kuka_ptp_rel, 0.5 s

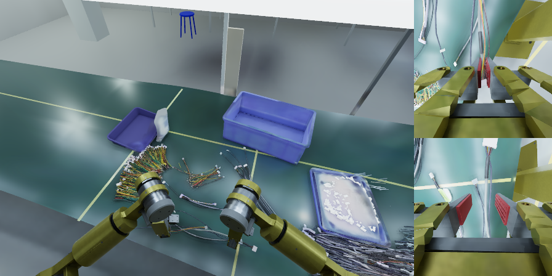R joints -88 110 -151 94 -8 -112 -7, 299 -100 142, 0 0 -100, -92 38 0, 42. L joints -95 -102 148 -99 2 113 26, 318 152 143, -1 1 -100, -100 -10 1, 7. Torso joints 402. Base. Camera 61 -1 928, 69 0 -73, 0 -100 -1

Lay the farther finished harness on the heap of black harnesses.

R: GRIP(43.9)
L: PTP_REL {A1 -0.94, A2 0.30, A3 0.79, A4 -0.76, A5 -1.30, A6 0.57, A7 -1.21}
L: GRIP(0.0)
